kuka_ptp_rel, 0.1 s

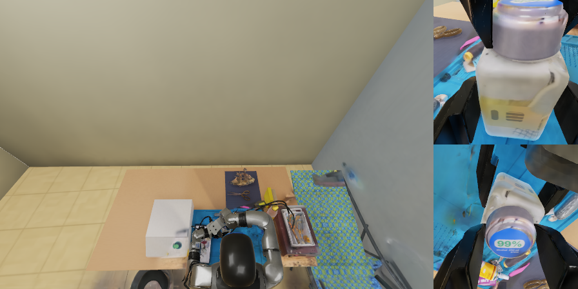R joints -106 -20 87 -1 22 52 65, 243 30 97, 0 -2 -100, 80 60 -1, 42. L joints -10 19 0 3 -7 -3 -65, 245 33 48, 31 -94 -17, -95 -31 0, 54. Camera -54 64 1114, 66 2 -75, 1 -100 -1

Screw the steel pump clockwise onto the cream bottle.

R: PTP_REL {A1 0.52, A2 1.25, A3 -1.50, A4 0.89, A5 1.13, A6 4.73, A7 -1.34}
R: GRIP(0.0)
L: GRIP(13.7)
